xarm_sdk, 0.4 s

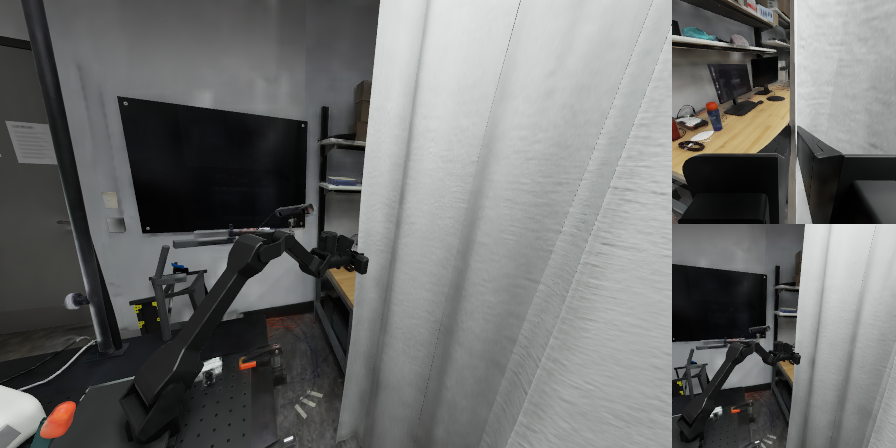R 565 343 162, 95 31 -8, 31 -95 0, 3. Camera 170 -345 504, 36 89 -27, 93 -36 7
arm.set_servo_cartesian([565.1, 342.7, 161.8, 178.6, -85.6, 19.4])
arm.set_gripper_position(26)

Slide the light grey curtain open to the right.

arm.set_servo_cartesian([565.9, 314.1, 161.8, 176.3, -85.6, 21.2])
arm.set_gripper_position(0)
